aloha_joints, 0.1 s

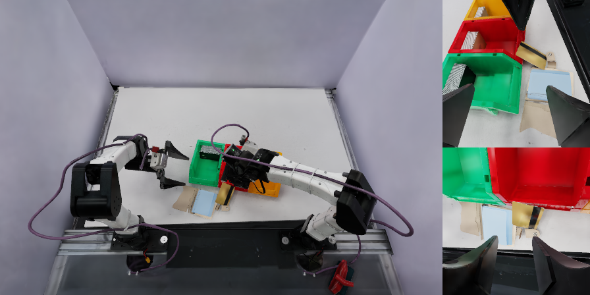R joints 56 86 64 -44 12 69, 190 -22 127, 39 22 -89, -20 -93 -32, 41. L joints 1 89 50 -71 81 119, 215 146 156, -5 -99 -16, -99 7 -15, 90. Camera -169 17 957, 52 -1 -86, 0 -100 1
[0.015, 1.553, 0.873, -1.247, 1.408, 2.077, 0.99, 0.973, 1.500, 1.118, -0.775, 0.202, 1.211, 0.45]

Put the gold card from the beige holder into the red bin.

[0.015, 1.553, 0.873, -1.247, 1.408, 2.077, 0.98, 1.035, 1.529, 1.050, -0.689, 0.227, 1.268, 0.71]
